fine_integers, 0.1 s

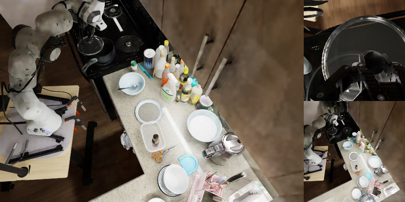R 269 537 126, -42 -7 -90, -17 98 0, 35. Camera 620 -546 1185, 5 46 -88, 100 -9 2
26928,53735,12631,2375,-26911,520,3453

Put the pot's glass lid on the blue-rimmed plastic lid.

28191,53845,15890,2142,-26933,480,41
